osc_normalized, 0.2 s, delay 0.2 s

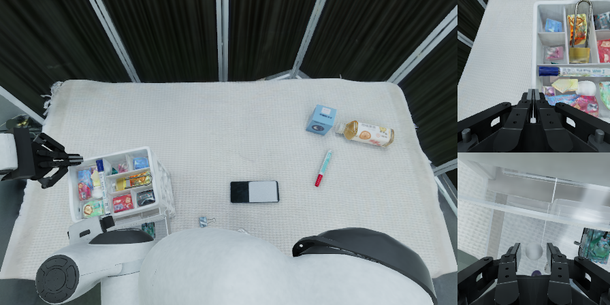R 256 261 101, 15 12 -98, 38 -92 -6, 35. L 457 336 263, 32 -43 -85, -95 -21 -25, 1. Camera 243 -39 851, 36 -1 -93, -2 -100 1

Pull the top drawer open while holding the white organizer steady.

[0.019, -0.075, 0.261, -0.059, 0.070, -0.090, 0.30, 0.000, 0.000, 0.000, 0.000, 0.000, 0.000, 1.00]
